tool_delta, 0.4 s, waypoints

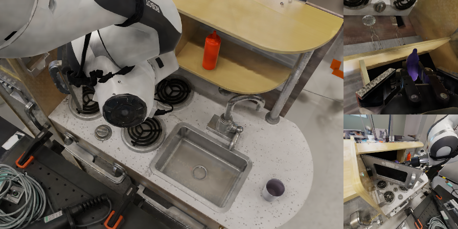R -81 618 549, -4 51 86, -94 -32 15, 25. Camera 913, 0 87 49, 100 0 0

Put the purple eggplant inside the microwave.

R481505552504499503475
